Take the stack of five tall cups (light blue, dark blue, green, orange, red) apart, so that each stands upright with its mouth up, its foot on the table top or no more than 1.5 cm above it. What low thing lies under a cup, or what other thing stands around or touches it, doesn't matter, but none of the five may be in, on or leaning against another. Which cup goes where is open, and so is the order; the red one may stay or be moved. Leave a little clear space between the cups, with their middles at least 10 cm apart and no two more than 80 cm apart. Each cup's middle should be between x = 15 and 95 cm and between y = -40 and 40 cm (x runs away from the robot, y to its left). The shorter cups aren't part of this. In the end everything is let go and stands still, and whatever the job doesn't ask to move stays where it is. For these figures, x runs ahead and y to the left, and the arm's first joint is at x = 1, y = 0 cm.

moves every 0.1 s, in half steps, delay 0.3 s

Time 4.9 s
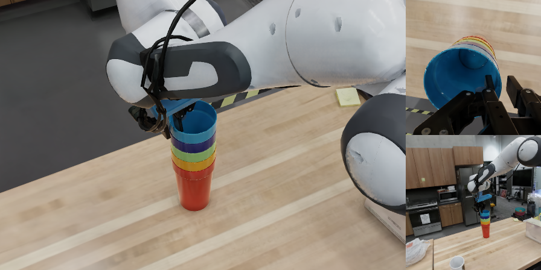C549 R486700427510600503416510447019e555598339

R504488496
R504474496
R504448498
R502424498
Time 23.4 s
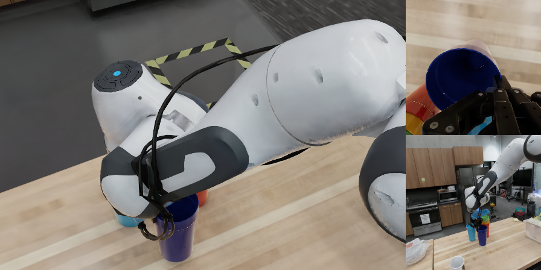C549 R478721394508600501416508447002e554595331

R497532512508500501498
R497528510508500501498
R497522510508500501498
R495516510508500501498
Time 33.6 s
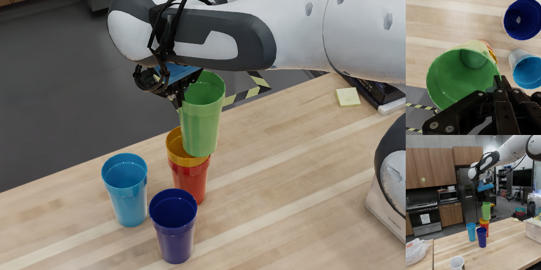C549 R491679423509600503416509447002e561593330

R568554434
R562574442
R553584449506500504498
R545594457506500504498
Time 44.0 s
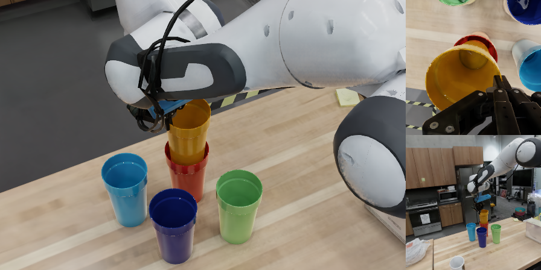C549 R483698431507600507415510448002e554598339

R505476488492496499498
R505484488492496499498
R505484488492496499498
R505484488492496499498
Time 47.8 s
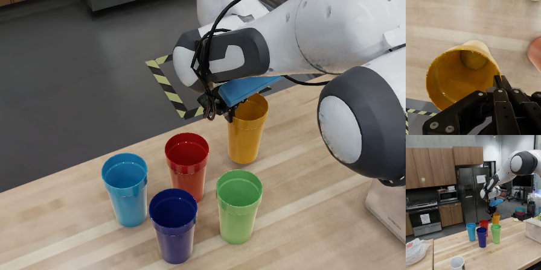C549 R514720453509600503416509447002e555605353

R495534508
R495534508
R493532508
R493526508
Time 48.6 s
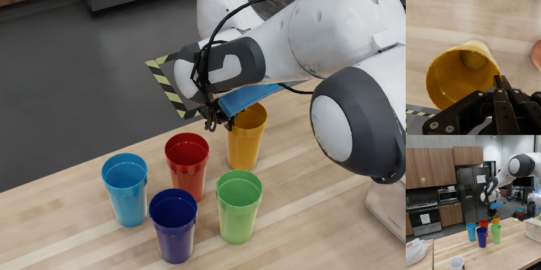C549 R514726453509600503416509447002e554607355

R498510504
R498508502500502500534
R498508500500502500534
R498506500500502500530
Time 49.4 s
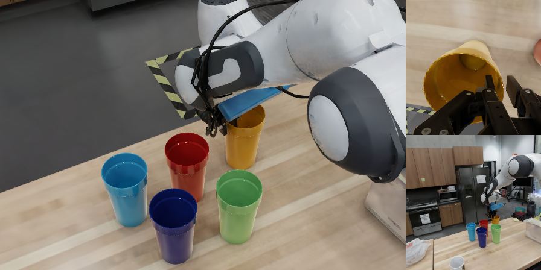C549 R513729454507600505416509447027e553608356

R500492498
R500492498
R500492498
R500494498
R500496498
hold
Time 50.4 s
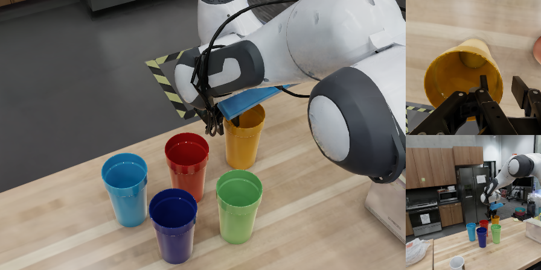C549 R513728455507600505416509447036e553608356

R502500496
R502500496
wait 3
R500478500
R500456500
R500420500
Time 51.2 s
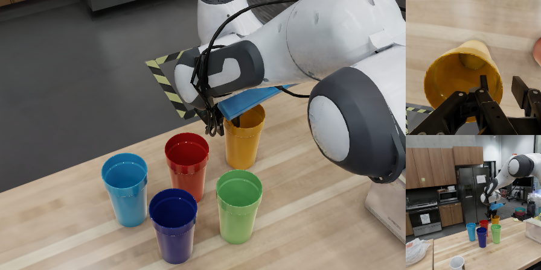C549 R513728454507600505416509447036e553608355

R500390502
R498372504
R498364506
R498384506500500500540
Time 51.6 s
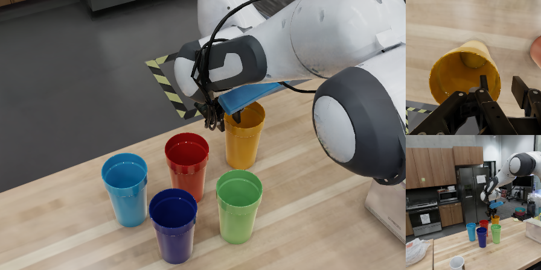C549 R513722454508600504415509447036e555606353

R497406508500500500540
R497446510500498500540
R497478512500498500540
R497498512500498500532
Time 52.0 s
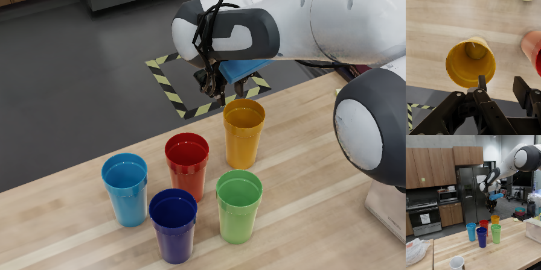C549 R513703453508600504415509448044e558601347

R497504512500498500523
R495506514500498500514
R495506512500498500506
R495506512
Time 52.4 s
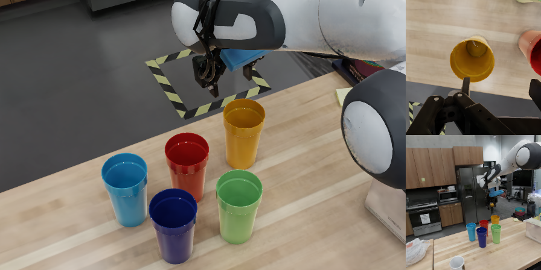C549 R513698453508600505415509448079e559599345

R495504512
R495502512
R497502510
R498500506
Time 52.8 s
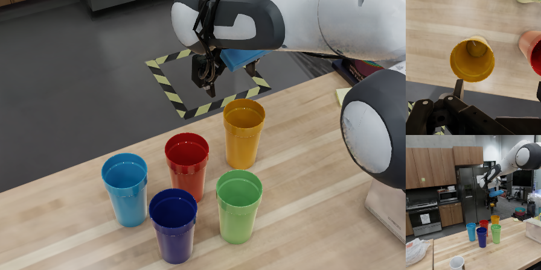C549 R513698453508600505416509447089e559600345

hold
hold
hold
R502498496
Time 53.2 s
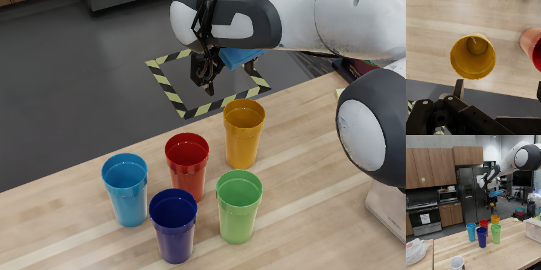C549 R513698454507600505416509447089e558600347

R502500496
hold
hold
hold
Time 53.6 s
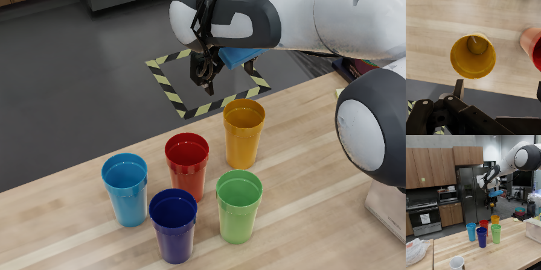C549 R513698455507600505416509447089e558601347

hold
hold
hold
hold
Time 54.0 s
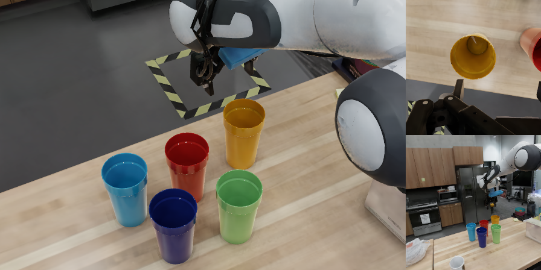C549 R513698455508600505416509447089e558601347

hold
hold
hold
hold
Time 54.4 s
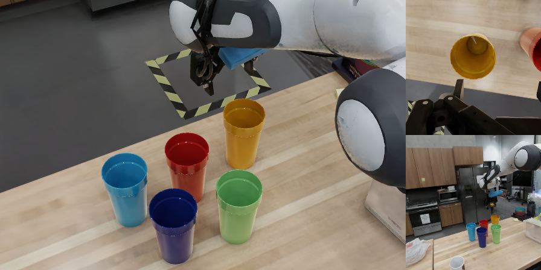C549 R513698455508600505416509447089e558601347

done
